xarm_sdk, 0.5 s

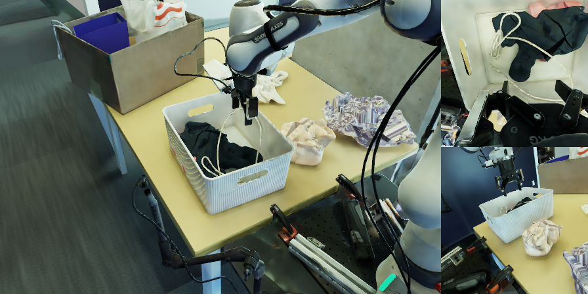R 586 118 207, 1 1 -100, 100 -9 1, 88. Camera -217 604 878, 68 -35 -65, -46 -89 0
arm.set_servo_cartesian([585.7, 118.2, 206.9, 179.4, -0.5, 84.6])
arm.set_gripper_position(843)

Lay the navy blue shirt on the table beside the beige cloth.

arm.set_servo_cartesian([594.1, 129.1, 128.2, 180.1, 0.1, 66.5])
arm.set_gripper_position(845)
